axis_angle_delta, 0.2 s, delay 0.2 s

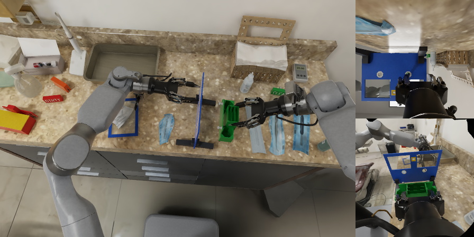R 540 -145 111, 4 78 -63, 100 -5 0, 66. L 631 -17 108, -4 -99 -10, 100 -4 0, 59. Camera 176 24 821, 43 3 -90, 8 -100 0

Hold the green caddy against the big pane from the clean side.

right position: 0.1 0.1 0.3; rotation: 0.39 -0.91 -0.16 0.4; gripper: 2.4
left position: 0.0 -2.4 0.0; rotation: -0.88 0.47 0.09 0.3; gripper: 1.8
